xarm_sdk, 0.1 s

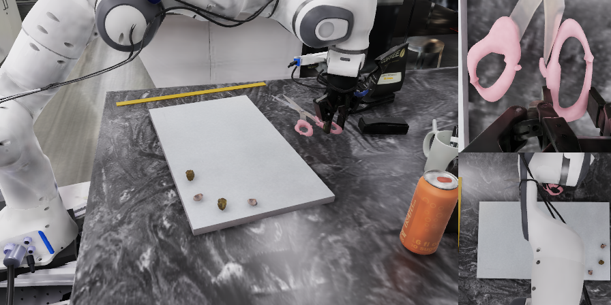R 740 -76 57, 0 0 -100, 100 9 0, 37. Camera 192 -803 553, 28 78 -55, 94 -34 0
arm.set_servo_cartesian([740.2, -76.5, 57.3, 180.0, -0.2, 95.0])
arm.set_gripper_position(361)

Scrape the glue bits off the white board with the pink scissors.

arm.set_servo_cartesian([697.2, -60.7, 67.2, 180.3, 0.2, 116.8])
arm.set_gripper_position(2)
